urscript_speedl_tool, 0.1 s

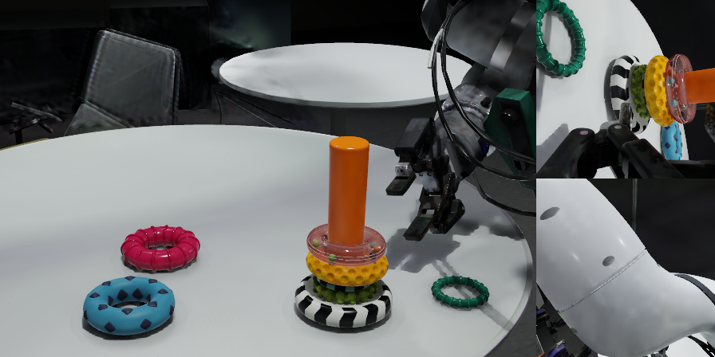R 157 374 860, -54 33 -77, -39 -91 -11, 57. Camera 456, 0 36 93, 100 0 0

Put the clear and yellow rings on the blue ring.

speedl(in_tool([-0.020, 0.019, 0.011, -0.16, -0.04, -0.38]), a=5)
rq_move(82)
